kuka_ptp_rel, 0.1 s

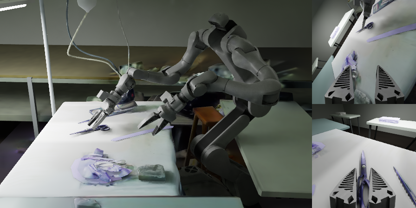R joints -29 -20 -13 -92 26 -61 -1, 714 -204 35, 71 16 -69, 22 -98 0, 52. L joints 61 70 4 -145 -5 50 -33, 502 182 136, 62 -32 -71, -78 -26 -57, 96. Camera 991 1617 826, -33 -88 -34, -94 35 0

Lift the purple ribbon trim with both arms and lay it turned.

R: PTP_REL {A1 0.90, A2 -0.10, A3 0.64, A4 -2.41, A5 1.34, A6 -5.54, A7 -0.28}
R: GRIP(53.7)
L: PTP_REL {A1 -4.73, A2 0.70, A3 4.61, A4 1.25, A5 1.24, A6 -1.41, A7 -2.19}
L: GRIP(94.4)
